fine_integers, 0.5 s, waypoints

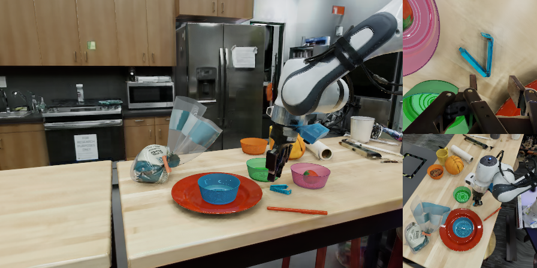R 430 21 49, 11 8 -99, -29 96 4, 44. Camera -63 645 373, 79 -57 -24, -59 -81 -1
43008,2055,4912,-4379,29842,927,4359

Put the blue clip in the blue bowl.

42487,559,4148,-4837,29627,318,4381
